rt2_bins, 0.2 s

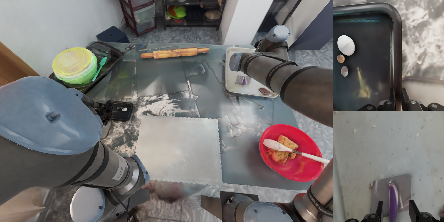R 726 -404 85, 24 -10 -97, -31 -95 2, 39. L 390 408 27, 17 -1 -99, -98 5 -17, 12. Camera 70 4 773, 47 9 -88, 9 -99 -5

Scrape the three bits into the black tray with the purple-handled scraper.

0 128 128 128 128 128 128 141 128 128 128 128 128 128 255
